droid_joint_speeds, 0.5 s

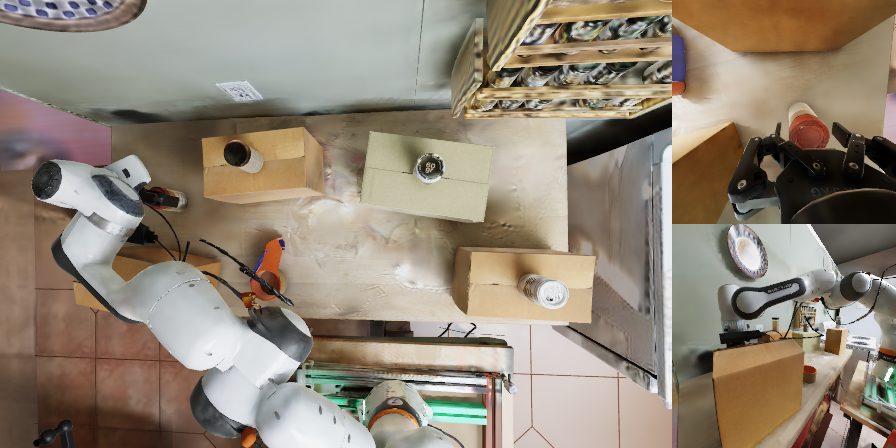R joints 42 60 12 -52 -11 109 61, 518 585 87, -2 -2 -100, 17 99 -2, 85. Camera 449 -2 1062, 1 14 -99, 0 -99 -14

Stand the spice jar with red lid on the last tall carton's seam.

[0.00, 0.01, 0.00, 0.03, 0.00, -0.02, 0.00, 0.81]
